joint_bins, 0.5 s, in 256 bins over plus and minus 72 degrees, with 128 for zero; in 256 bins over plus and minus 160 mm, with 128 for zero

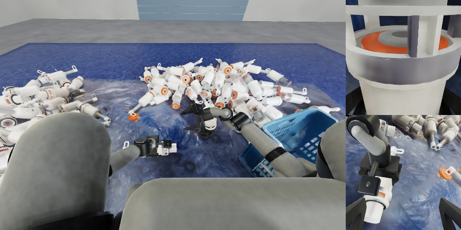R joints -4 33 -19 -107 -3 -11 -68, 480 3 286, 1 91 -42, 93 15 34, 76. L joints -8 41 -44 -100 -41 32 -43, 462 164 59, 29 -9 -95, -96 -1 -29, 71. Torso joints 24. Base. Camera 63 60 761, 69 -1 -72, 0 -100 0

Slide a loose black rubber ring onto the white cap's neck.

128 128 128 128 128 128 128 220 129 124 130 136 126 124 131 85 128 128 128 128
